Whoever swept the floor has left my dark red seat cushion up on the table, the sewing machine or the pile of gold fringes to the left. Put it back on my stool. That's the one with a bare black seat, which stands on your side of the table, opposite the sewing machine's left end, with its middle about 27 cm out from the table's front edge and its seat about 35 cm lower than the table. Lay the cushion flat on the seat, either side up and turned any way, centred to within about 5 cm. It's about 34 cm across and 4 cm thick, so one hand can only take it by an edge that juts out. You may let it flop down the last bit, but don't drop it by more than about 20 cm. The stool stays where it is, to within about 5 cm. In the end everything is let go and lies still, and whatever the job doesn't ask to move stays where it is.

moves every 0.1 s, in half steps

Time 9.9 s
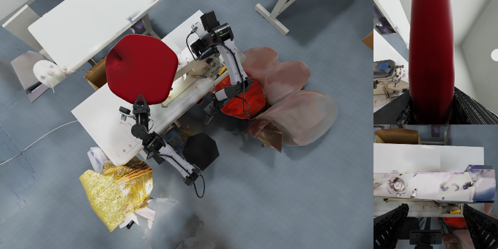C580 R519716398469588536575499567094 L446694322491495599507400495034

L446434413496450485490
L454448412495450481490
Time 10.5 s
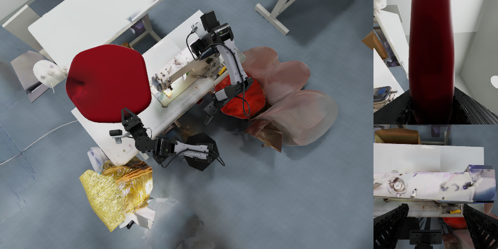C580 R519716398469588536575499567094 L435676299444494583508400498034

L462524430493448465490
L458530427493446465490
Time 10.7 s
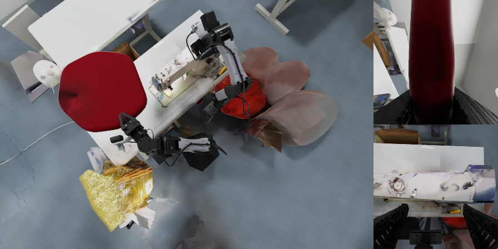C580 R519716398469588536575499567094 L433674293431496572505400500034

L459536425495446463490
L463538426497448463490
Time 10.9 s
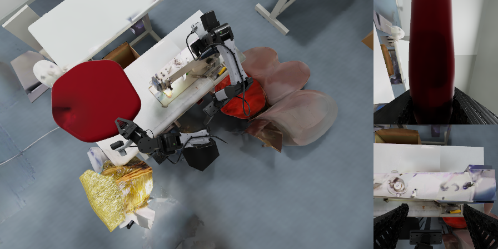C580 R519716398469588536575499567094 L430673287419500559501400502034

L467540422499446465490
L474540419499446465490
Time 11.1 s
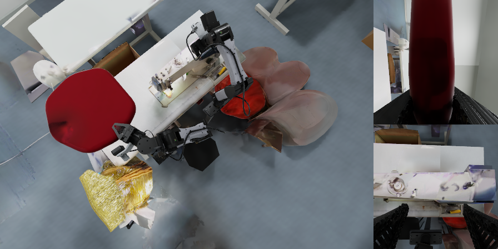C580 R519716398469588536575499567094 L428673282413503549497400502034

L478542416499446465490
L481542408501442466490
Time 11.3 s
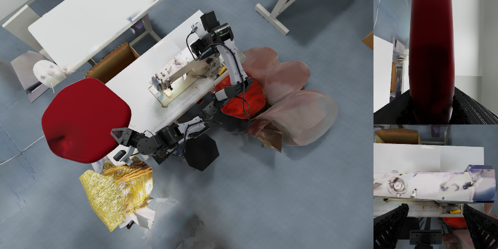C580 R519716398469588536575499567094 L426673273405508530492400503034

L488546407503444466490
L493548408505446466490
